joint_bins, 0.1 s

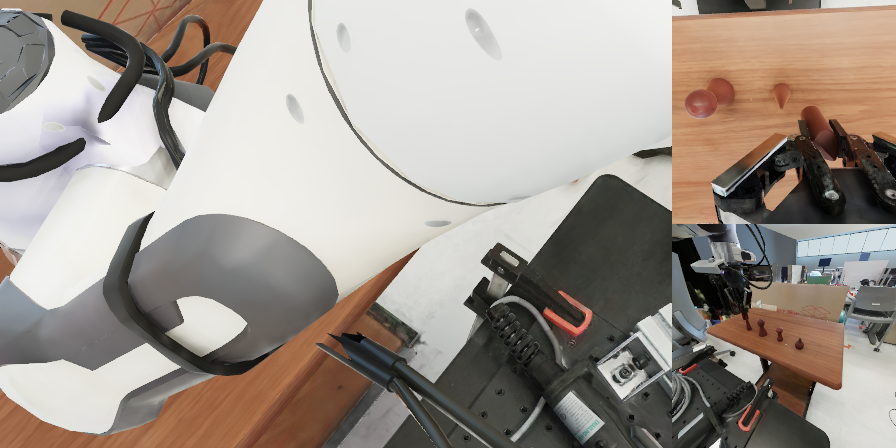R joints 12 23 4 -124 -2 147 17, 540 160 84, -2 2 -100, -1 100 2, 27. Camera 231 255 831, 28 -32 -90, -75 -66 0

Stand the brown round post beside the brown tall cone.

130 129 128 128 128 129 131 0
